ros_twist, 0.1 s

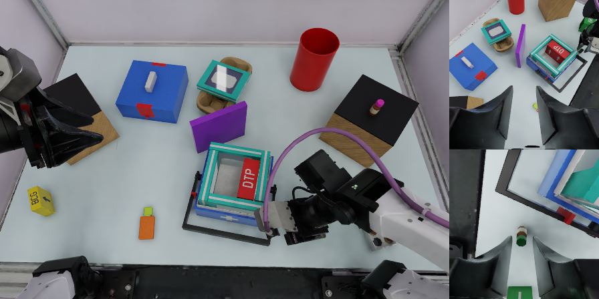R 135 -150 52, -12 44 -89, 96 26 0, 33. L 225 221 334, 54 -75 -38, -81 -59 0, 36. Camera 0 -2 707, 45 2 -89, 2 -100 -1

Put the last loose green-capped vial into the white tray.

right_twist: {linear: {x: 0.000, y: 0.000, z: 0.000}, angular: {x: 0.00, y: 0.00, z: 0.00}}
right_gripper: {position: 0.000}
left_twist: {linear: {x: 0.000, y: 0.000, z: 0.000}, angular: {x: 0.00, y: 0.00, z: 0.00}}
left_gripper: {position: 0.036}
